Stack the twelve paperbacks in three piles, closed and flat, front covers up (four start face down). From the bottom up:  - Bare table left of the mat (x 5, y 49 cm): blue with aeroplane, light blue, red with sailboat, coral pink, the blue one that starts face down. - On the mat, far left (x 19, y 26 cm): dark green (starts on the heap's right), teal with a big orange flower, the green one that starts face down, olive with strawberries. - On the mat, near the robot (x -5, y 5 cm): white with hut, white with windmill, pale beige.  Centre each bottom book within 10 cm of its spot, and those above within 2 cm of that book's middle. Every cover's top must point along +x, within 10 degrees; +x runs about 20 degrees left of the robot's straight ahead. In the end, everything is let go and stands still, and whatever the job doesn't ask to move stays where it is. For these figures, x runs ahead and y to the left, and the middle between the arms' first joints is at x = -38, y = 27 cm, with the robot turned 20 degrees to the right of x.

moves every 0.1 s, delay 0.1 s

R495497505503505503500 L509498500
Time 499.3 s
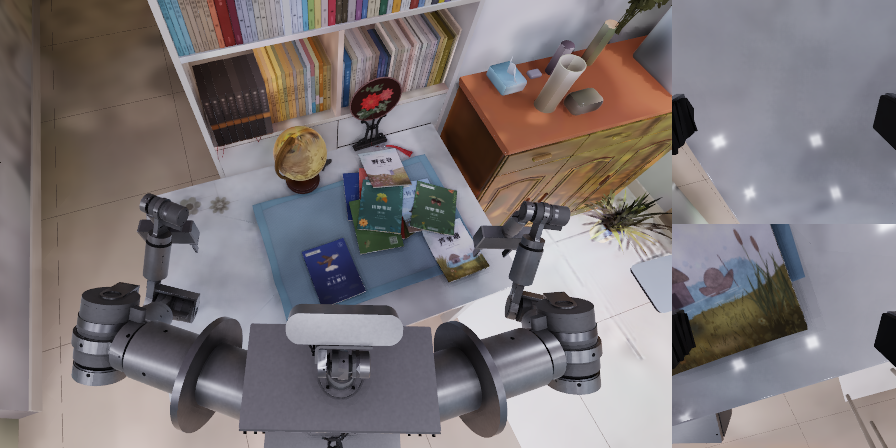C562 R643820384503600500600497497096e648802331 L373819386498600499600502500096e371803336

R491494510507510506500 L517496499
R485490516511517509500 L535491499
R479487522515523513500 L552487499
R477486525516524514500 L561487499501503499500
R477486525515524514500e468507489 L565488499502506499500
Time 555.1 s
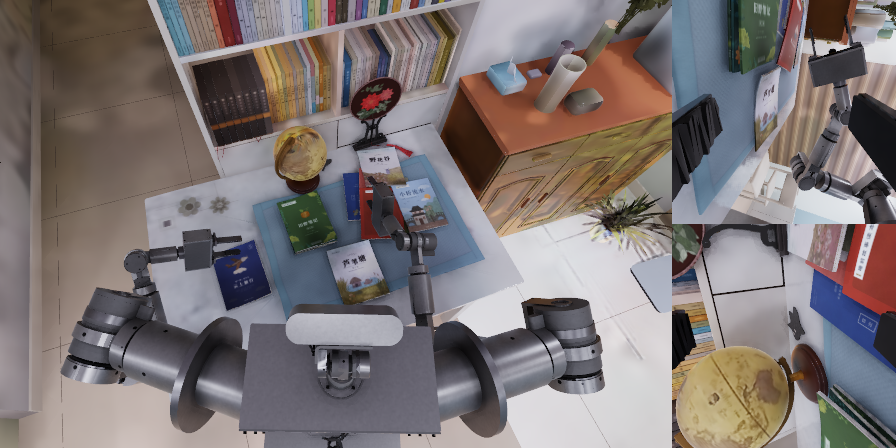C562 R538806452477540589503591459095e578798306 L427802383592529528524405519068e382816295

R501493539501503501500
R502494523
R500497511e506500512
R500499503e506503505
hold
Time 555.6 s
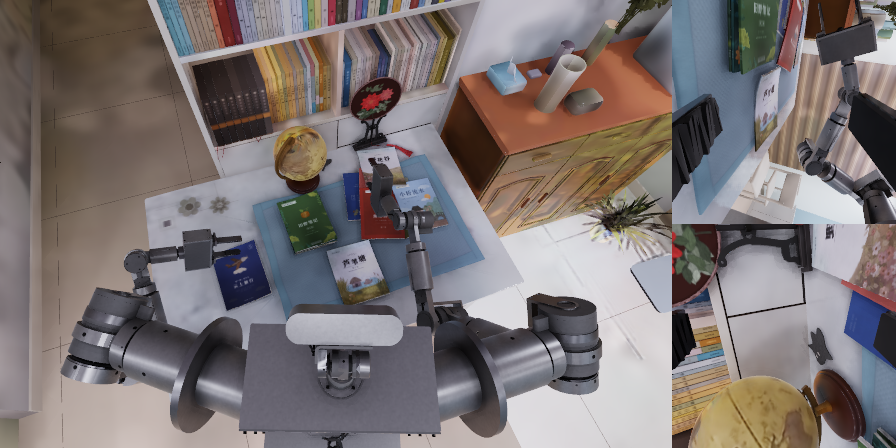C562 R539804461479540589501591459095e580795318 L427802383592529528524405519068e382816295

hold
hold
R503505499
R505510498501500500500
R508520496
R512528494501500500500
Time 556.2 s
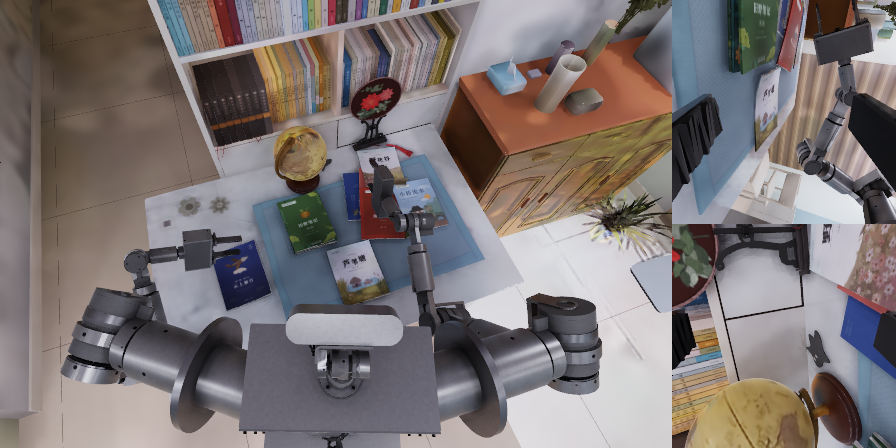C562 R541808460478539590501592460095e582797317 L427802383592529528524405519068e382816295

R510523495e521513495
R507516497e517510498
R504507499
R501502499
hold
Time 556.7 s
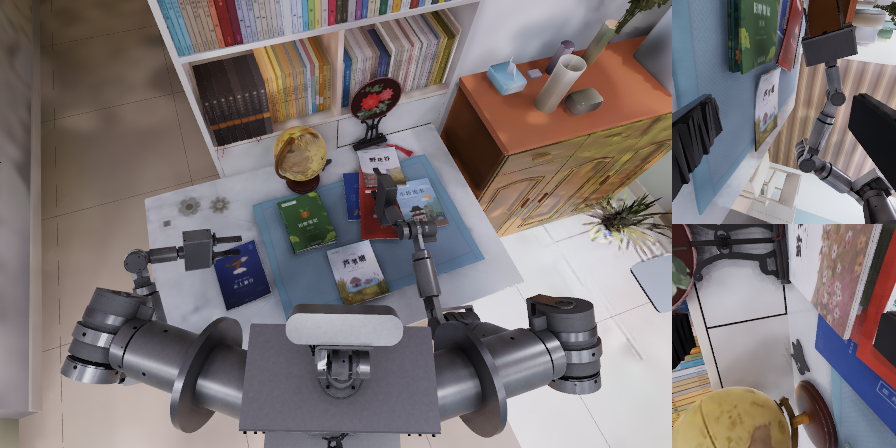C562 R544815458479538590501592461095e588801316 L427802383592529528524405519068e382816295

hold
R497506506
R495511512501500501500
R497507512
R499504509
R499501508
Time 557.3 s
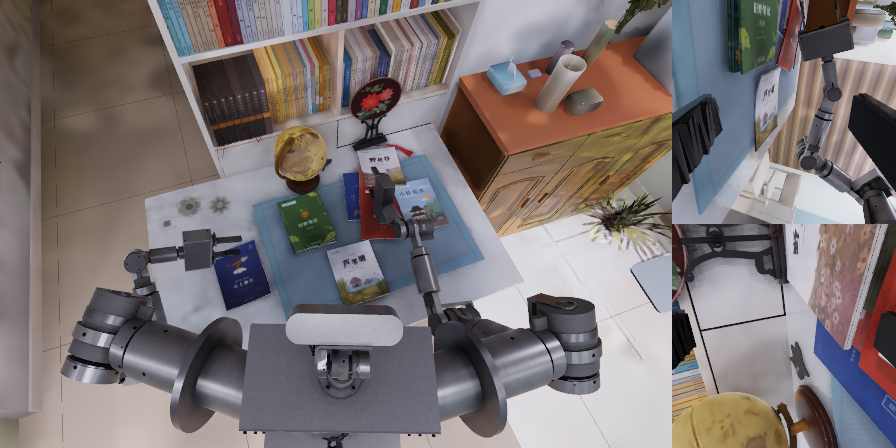C562 R542819463478537590500592462095e589800319 L427802383592529528524405519068e382816295

R498500508
R498500508
R499499507
R500502503499500500484
R500505499497499500484
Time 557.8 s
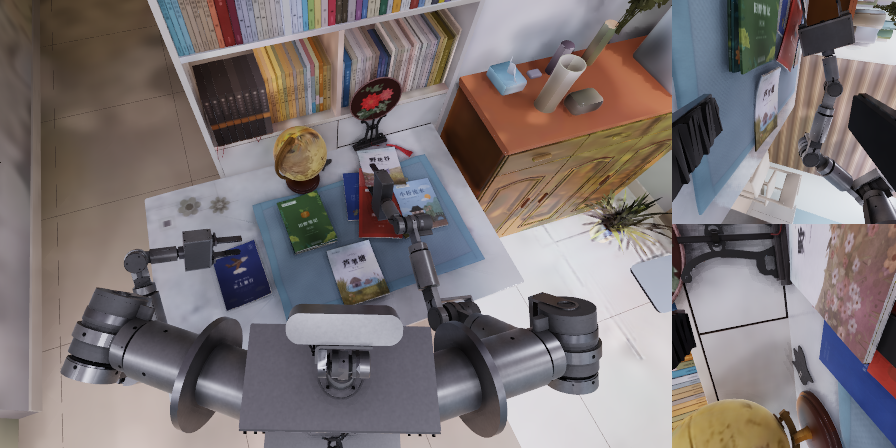C562 R542820466478539589500592460083e589799323 L427802383592529528524405519068e382816295

R500503499497499500479
R501501500497500500483
R500502499497500501479
R500501498497500501482
R500501498498500501478
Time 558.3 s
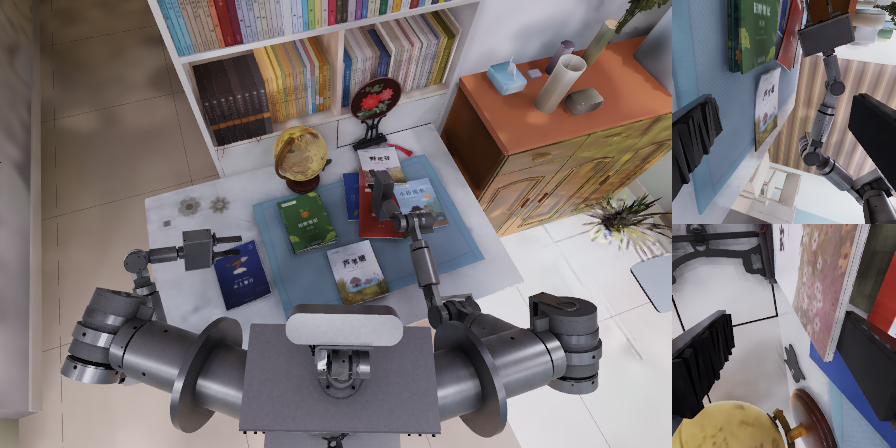C562 R542821465477544587499589455050e589798323 L427802383592529528524405519068e382816295

R500501499500500502482
R500502498500500501478
R500502497499500501482
R500502498499500501478e505503500
R500502499500500501482e506503500
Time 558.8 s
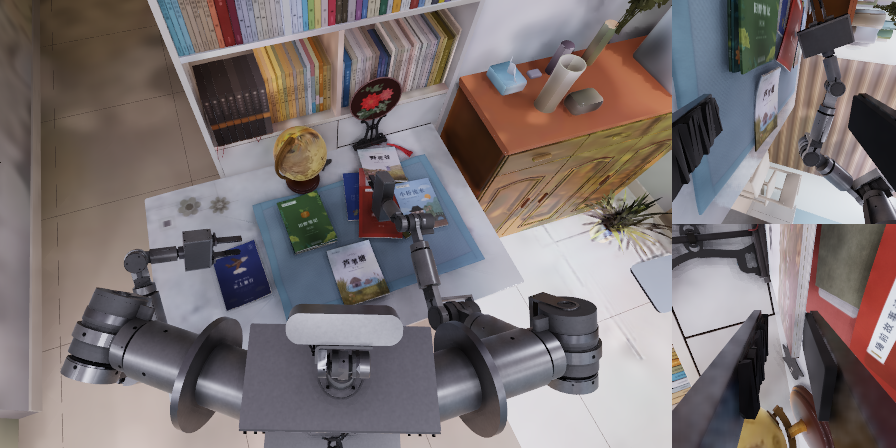C562 R542822464476544587497589454005e589799322 L427802383592529528524405519068e382816295

R500499500
R500498499
R502496491
R504494484
R502488488
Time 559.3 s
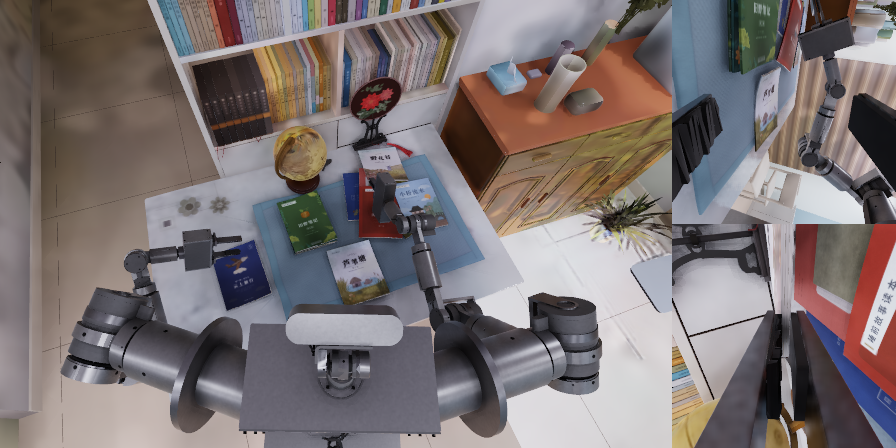C562 R543820461476544587496589454005e590800321 L427802383592529528524405519068e382816295

R501482495
R501489499
R500497500
hold
hold
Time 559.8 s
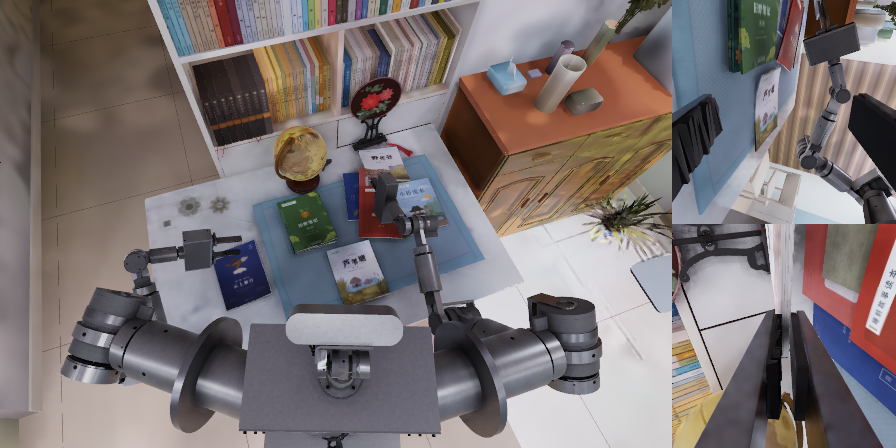C562 R542814458474542587496589455005e591802314 L427802383592529528524405519068e382816295

R497490486504496501496
R494480472508492502496
R492491453505494500496
R490501438501496499496
R488503434500496500496
R488502434500497500496
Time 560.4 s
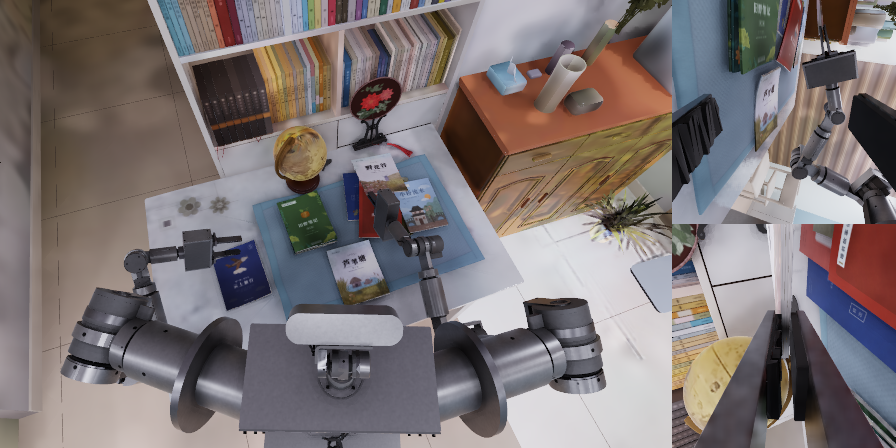C562 R537810429465536586499592461005e594807292 L427802383592529528524405519068e382816295

R487503434499497500496
R487502434499497500496
R488502434500497500496
R487502434500497500496
R487503434499497500496
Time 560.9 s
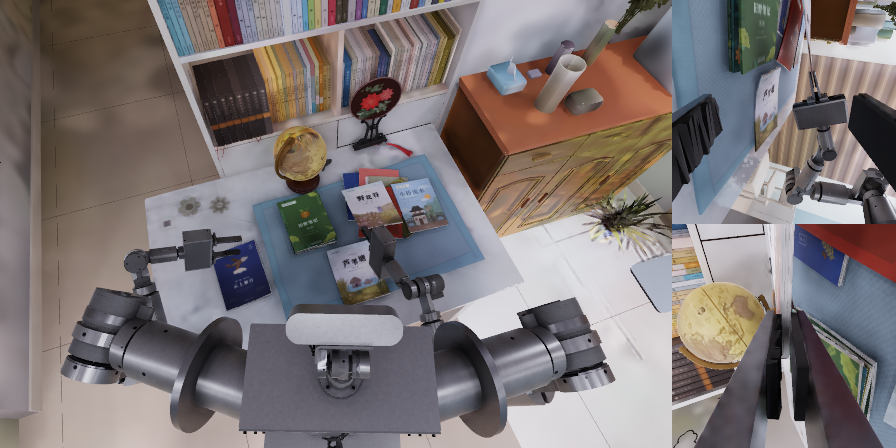C562 R529810393461536584502592461005e597804260 L427802383592529528524405519068e382816295

R488502433499497500496
R488502433499497500496e515481444
R488503434499497500496e516477446
R488502434500496500496
R488502433499496500496
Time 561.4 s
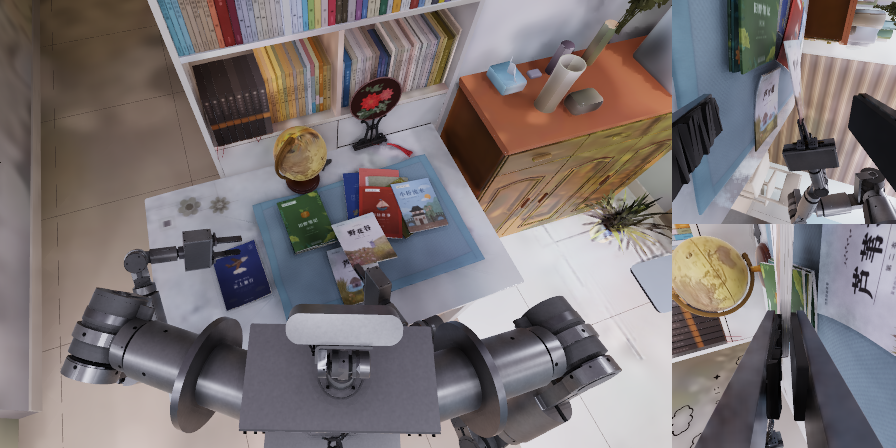C562 R523810361456536582503592461004e601794234 L427802383592529528524405519068e382816295

R491509448497498498496
R493515463494500498496
R496515482496500499496
R499515496
R501510500498500499514
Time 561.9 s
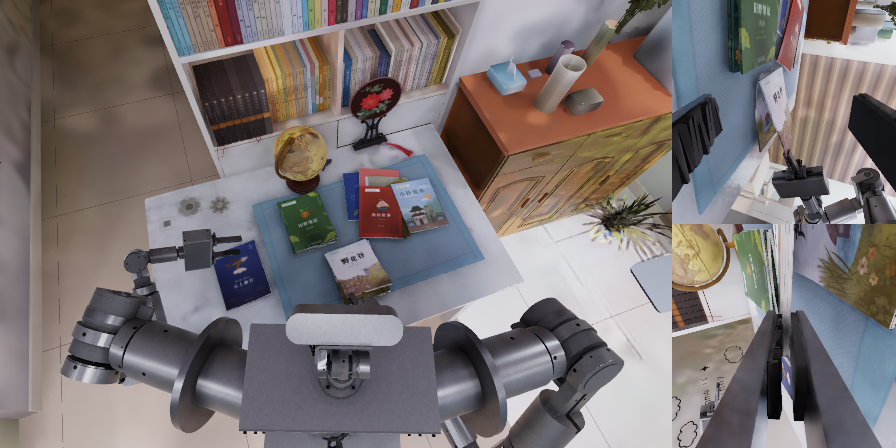C562 R519817344455542579507590456009e602783219 L427802383592529528524405519068e382816295

R501505500496500498514
R500506501496499498517
R500509500496499498513e502510509
R501510501496500498516
R500511502496500498513
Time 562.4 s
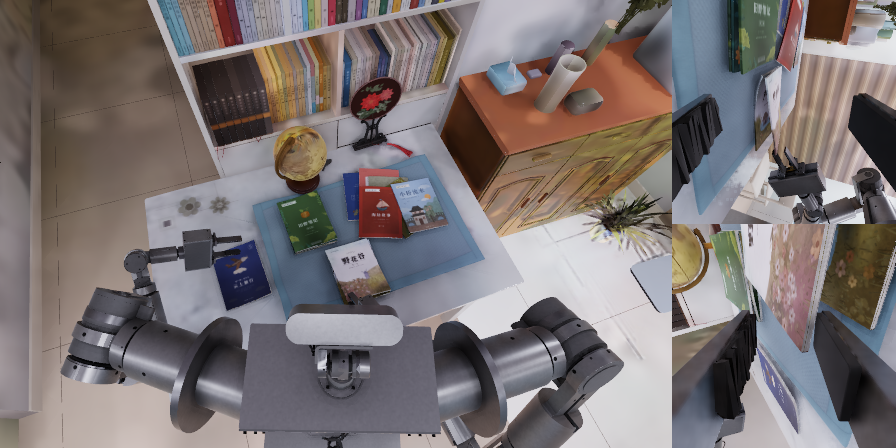C562 R520822344457550575510585449042e601786222 L427802383592529528524405519068e382816295

R499510503496499497516
R499509504495499498513e501513515
R497506504499500491516e488504509
R495503504504499483513
R496498498501500491509
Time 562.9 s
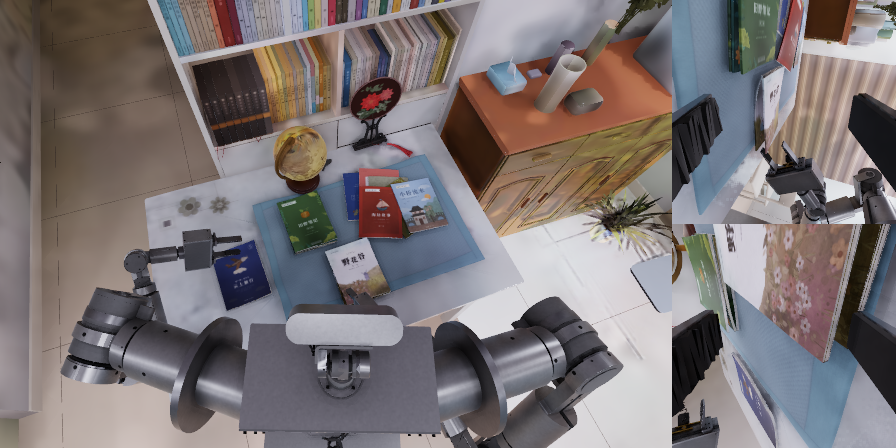C562 R519826346465559573525581447072e599788225 L427802383592529528524405519068e382816295

R501496493500500499506
R504496491500500500510e518511502
R505494489500500500509e520514504
R505485490504500502510
R506481488505500503508
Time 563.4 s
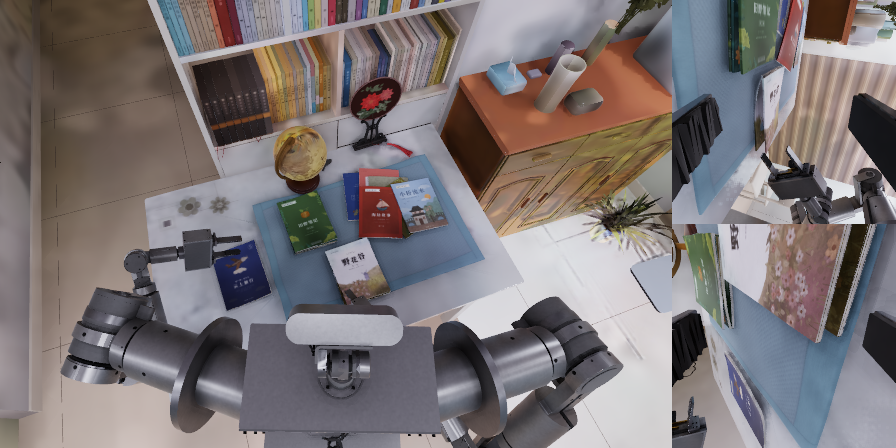C562 R521821340464556575524583450091e602787223 L427802383592529528524405519068e382816295

R506481488507500503506e523500490
R505480490509500505500e526501491
R502489495505499503500
R501501498
hold
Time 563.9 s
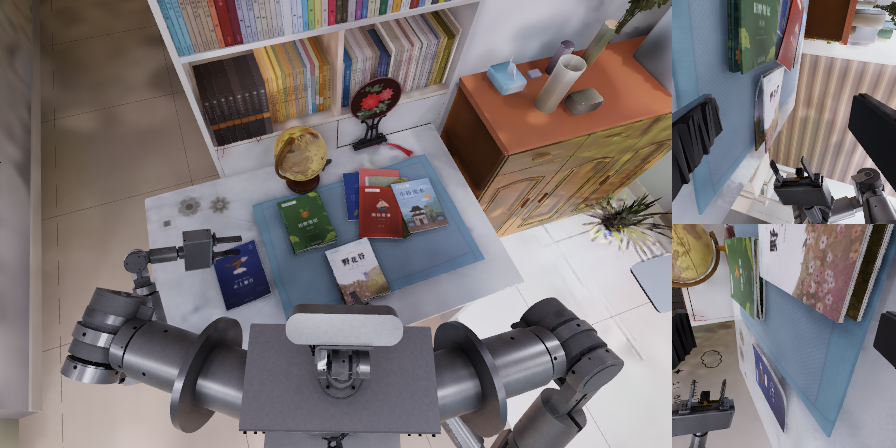C562 R522815337462547579520588457095e608788221 L427802383592529528524405519068e382816295

hold
R503500509
R506500517499501499500
R511500535498502498500
R515500551496502499500
R518498560496502499500e490537560
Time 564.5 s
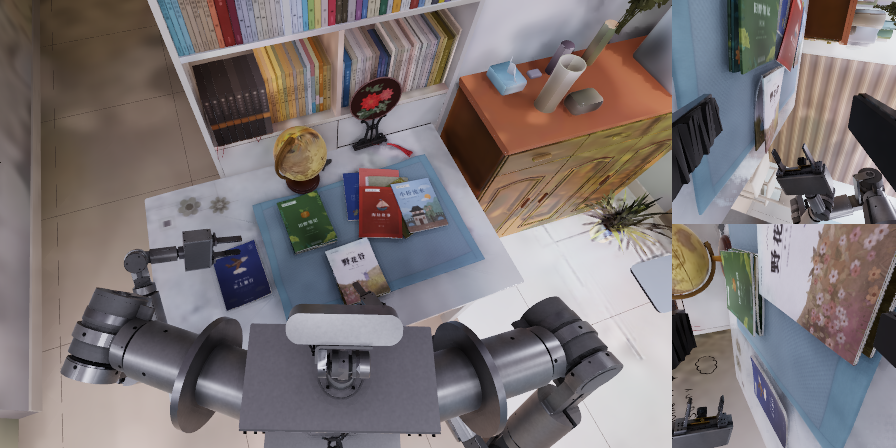C562 R528816354465553577520585451095e605796236 L427802383592529528524405519068e382816295

R520498564497502498500e489533565
R520497565497502498500
R520498564496503498500
R520498564496503498500
R520498564496502498500e491511568
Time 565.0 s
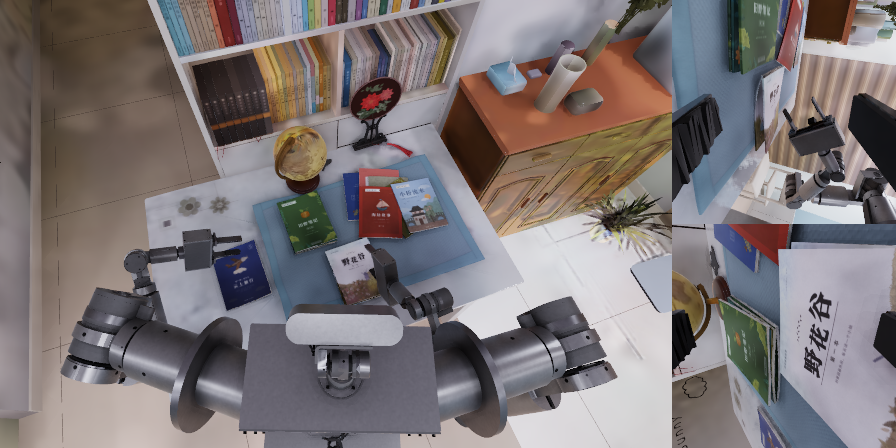C562 R539817385470560574522580444095e599807267 L427802383592529528524405519068e382816295

R520497564497502498500e495507569
R520497564497503498500
R520498564496503499500
R520498563496502499500
R520498563496502498500
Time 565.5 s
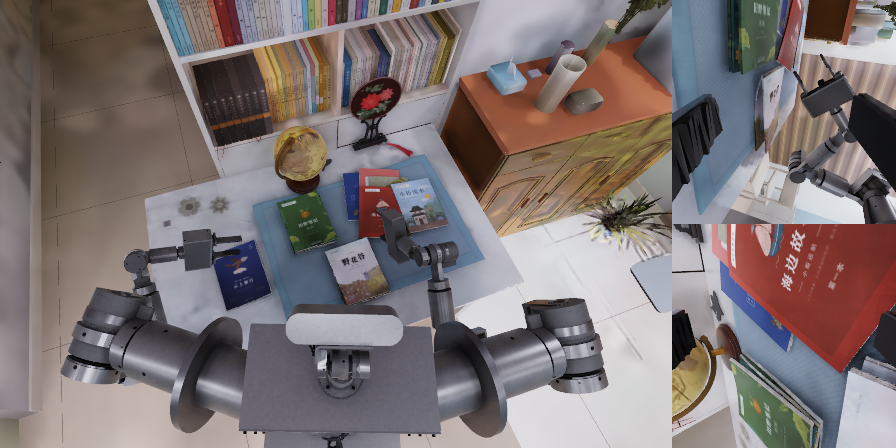C562 R551817423475568569522573435095e596806306 L427802383592529528524405519068e382816295

R520498563496502498500
R520498563496502498500
R521497564496503498500
R520497563496503498500
R520497563496502498500
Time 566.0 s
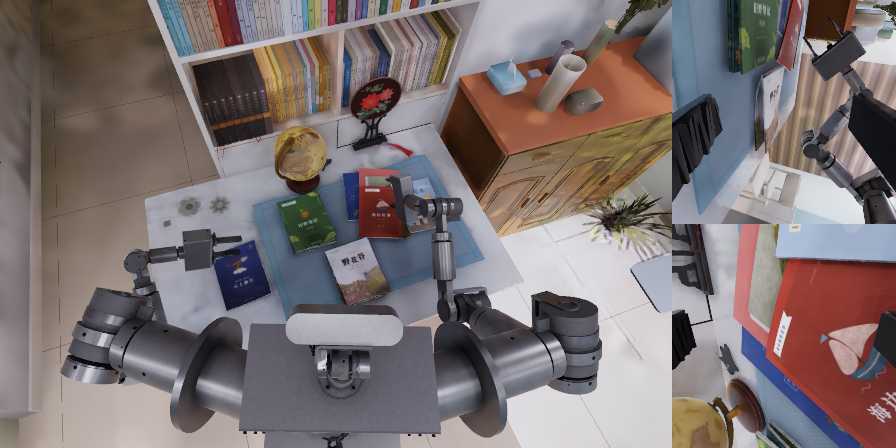C562 R561818454480574564521567429095e597796334 L427802383592529528524405519068e382816295

R520498560496502498500
R518498556496502498500
R513497539497501499500
R508496524
R504499511
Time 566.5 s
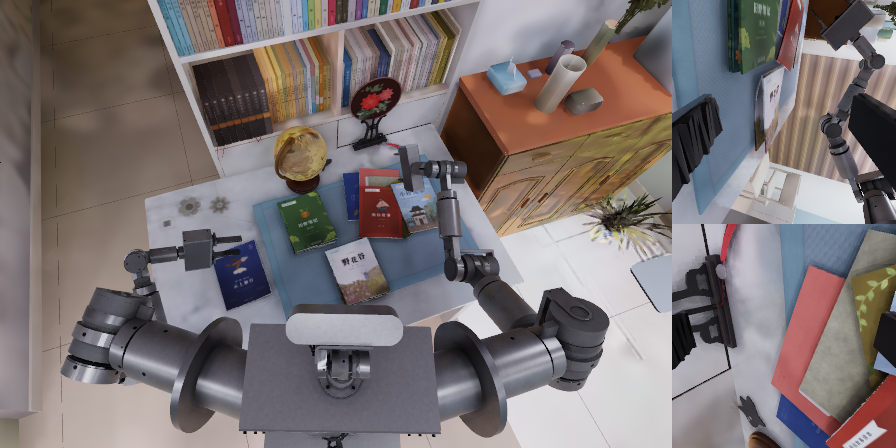C562 R569817478484579560521562424095e601781356 L427802383592529528524405519068e382816295

R501499502
hold
hold
R500508501
R499516502499501500500
R499519502
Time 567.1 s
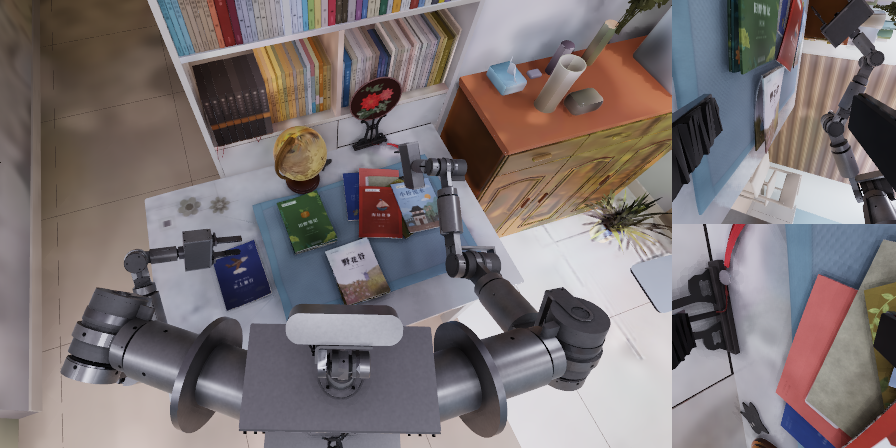C562 R570822479484579559521561424095e601779358 L427802383592529528524405519068e382816295

R499518503
R500510501
R500502500
R501500497
R502500494
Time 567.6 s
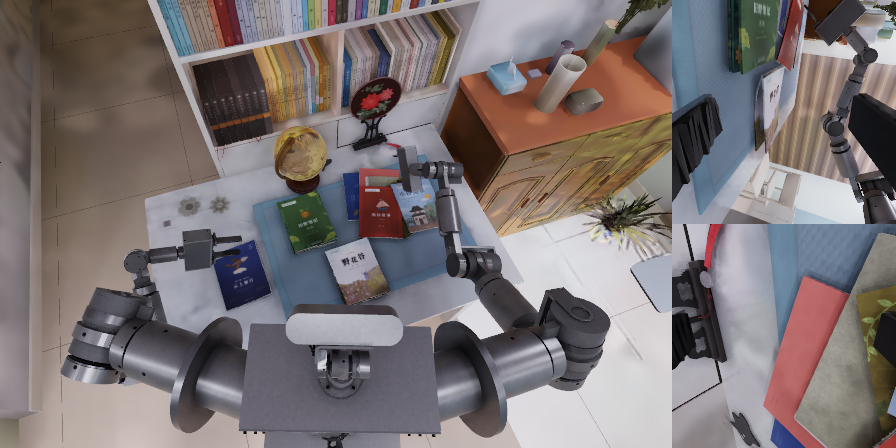C562 R570825480484579559521561424095e602780357 L427802383592529528524405519068e382816295

R502501491
R503501489
R503501491
R502501493
R500493496500499500500
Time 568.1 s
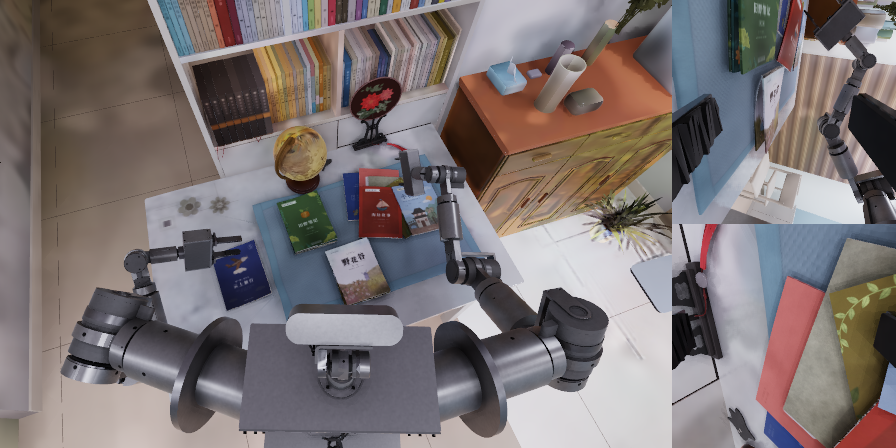C562 R571824475484579559521561424095e602784354 L427802383592529528524405519068e382816295

R499486500500498500500
R499479494502497501500
R500476486503497502500
R502486467507499503500
R504493451511500505500
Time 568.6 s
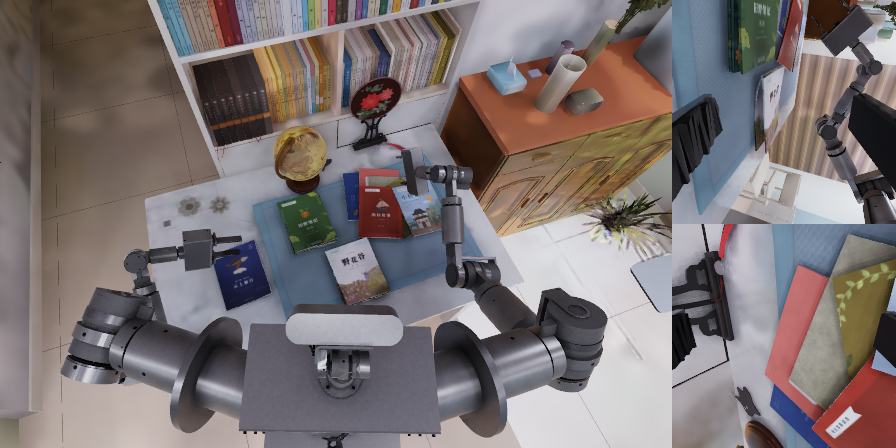C562 R571814467479574564521567429095e603790345 L427802383592529528524405519068e382816295

R505500444510500506500
R505500444510501506500
R505499445510501506500e505530430
R505499444510500506500e507524428
R505499444510501506500
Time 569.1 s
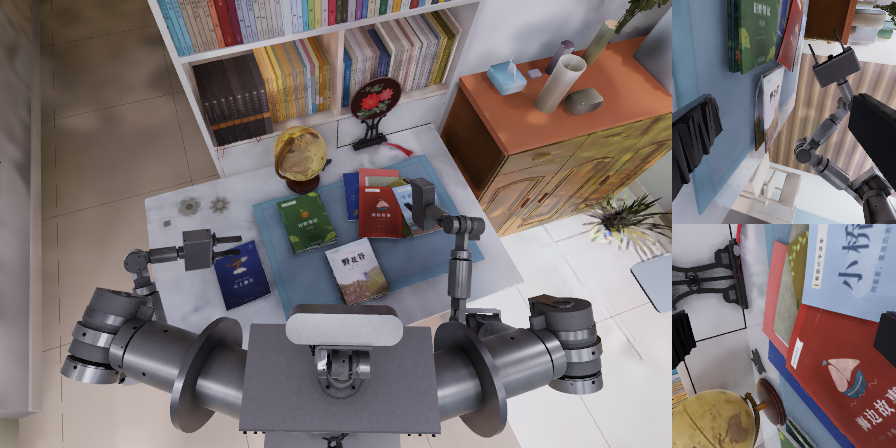C562 R573811438472555578512583446095e608808309 L427802383592529528524405519068e382816295

R505500444509501506500
R505500446509500506500
R505500448509500505500
R503501463506500503500
R502503477503500502500
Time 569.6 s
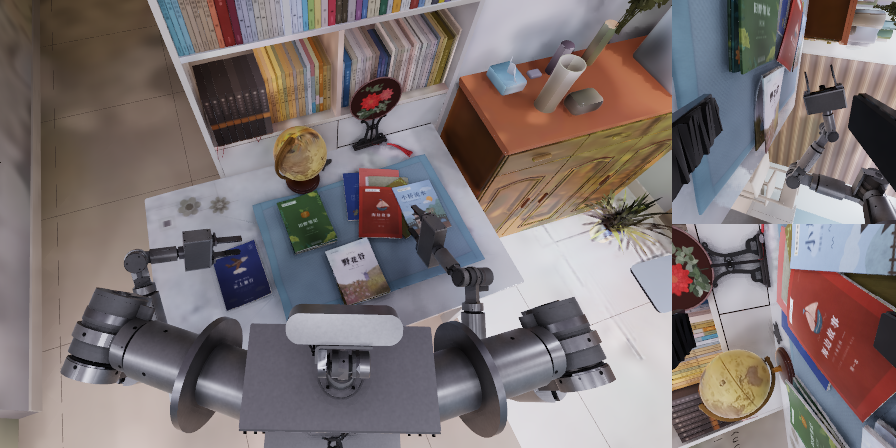C562 R575809410468537587502592462095e616813274 L427802383592529528524405519068e382816295

R501501489e500497484
R500502497e494498495
hold
hold
hold
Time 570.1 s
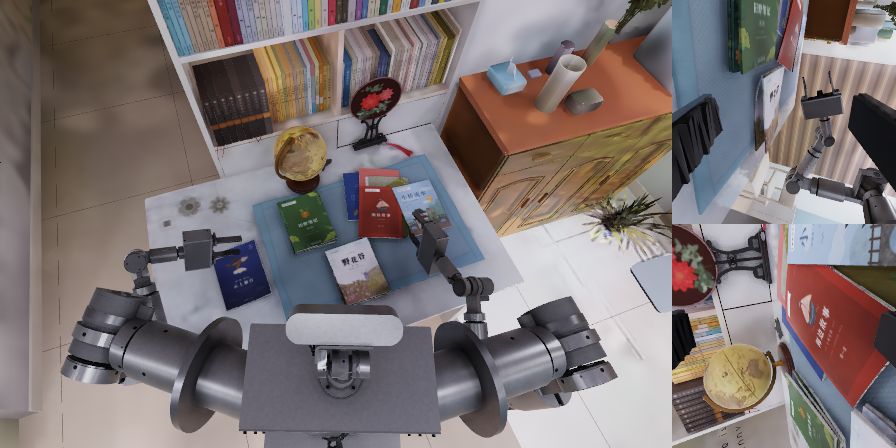C562 R575810409468536588501593463095e619812268 L427802383592529528524405519068e382816295

R504505499
R509511499
R518522498
R524530497
R519525497
R512516498
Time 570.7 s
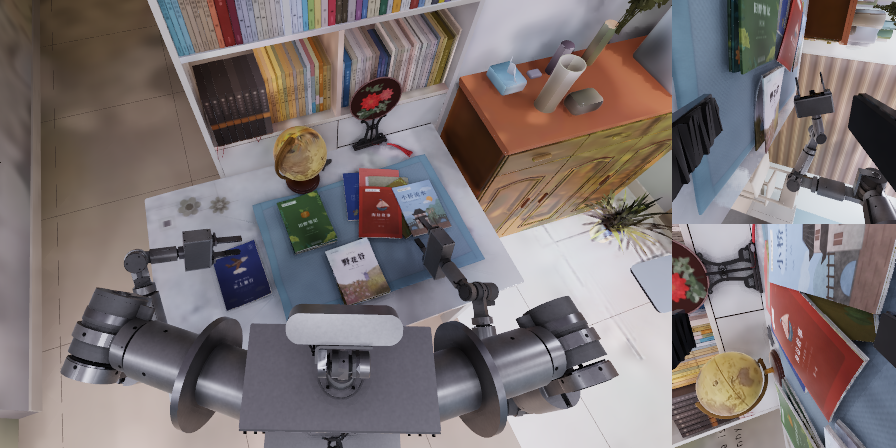C562 R585821408468536588501593463096e629812265 L427802383592529528524405519068e382816295

R506508499
R501502500
Re495500499
hold
hold
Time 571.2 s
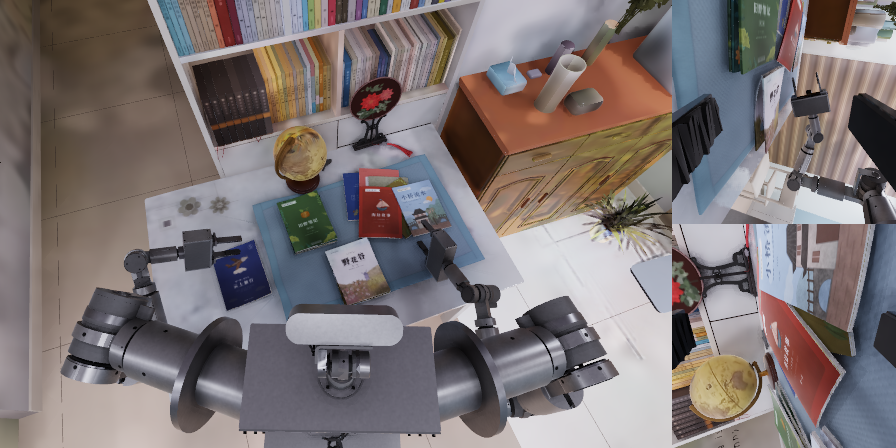C562 R585822408468536588502593463096e632812265 L427802383592529528524405519068e382816295

hold
hold
hold
R498505505
R496510510
R496507510
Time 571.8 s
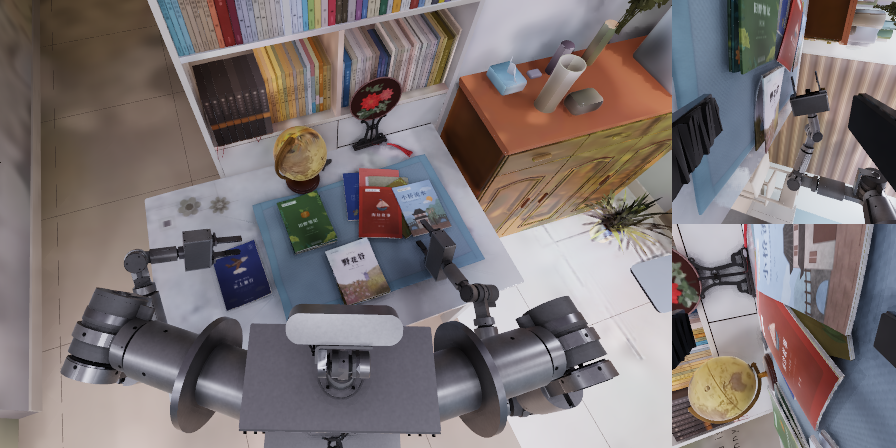C562 R585825410468536588501593462096e631812266 L427802383592529528524405519068e382816295

R497503508
R497501507
R497500508
R496500510
R496500511
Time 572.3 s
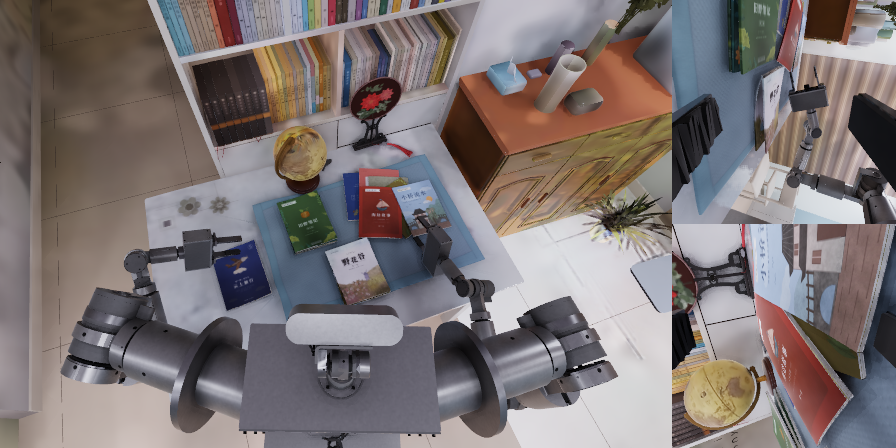C562 R583826415468536588501593462096e630813270 L427802383592529528524405519068e382816295

R498499505500500500484
R499499499500500500484
R500496498500500500479
R500493498500500500482
R499492499500500500479
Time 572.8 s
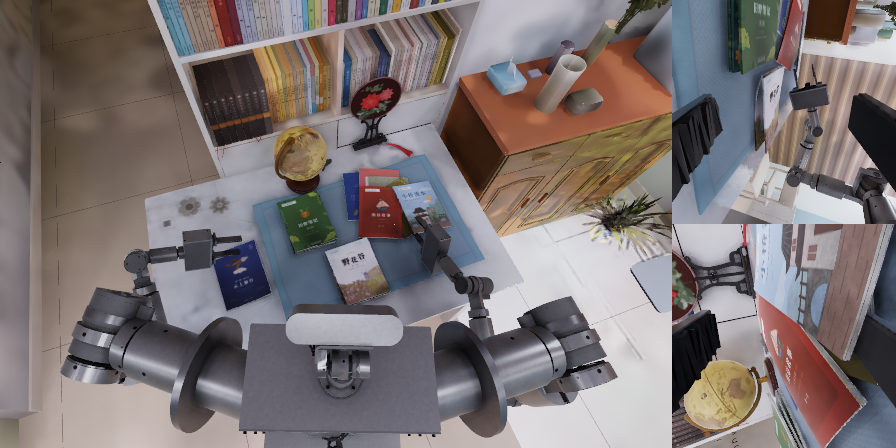C562 R582824415468536588502593462060e628814272 L427802383592529528524405519068e382816295

R499491500500500500482
R499490501500500500478
R499490501500500501482
R499491502500500501478
R498491502500500500482e488500502
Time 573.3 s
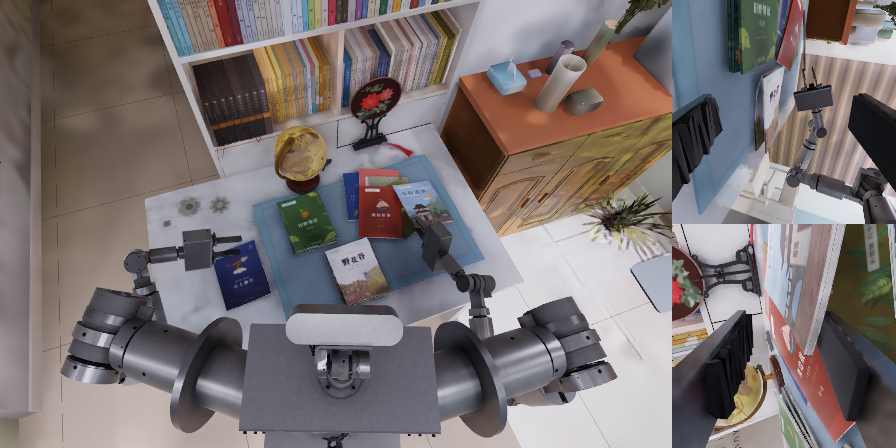C562 R582819415468536587501592462020e625814273 L427802383592529528524405519068e382816295

R498492502500500500478e488499502
R499494502500500500482
R499495502
R500497501
R500492500
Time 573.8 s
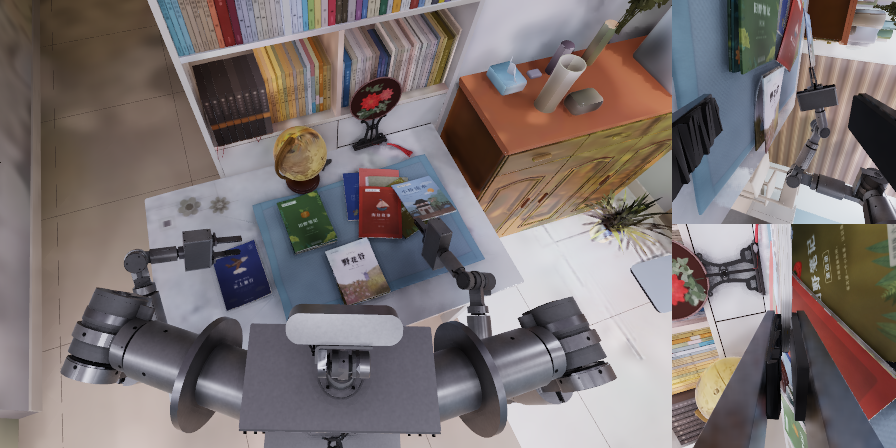C562 R581816416468537587502592462005e622813274 L427802383592529528524405519068e382816295

R500487500
R500486501
R500486500
R500492500
R500498501
